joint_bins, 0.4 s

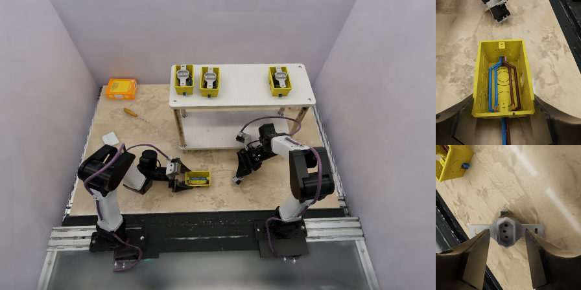R joints 5 94 49 -38 -43 -26, 236 -177 48, 2 69 -73, 57 -60 -56, 46. L joints -25 112 24 60 66 26, 220 35 31, -7 -98 -18, -100 7 1, 60. Camera -166 -26 983, 50 -6 -87, -7 -100 3

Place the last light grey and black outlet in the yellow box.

128 129 128 128 128 129 5 128 128 128 128 128 128 58
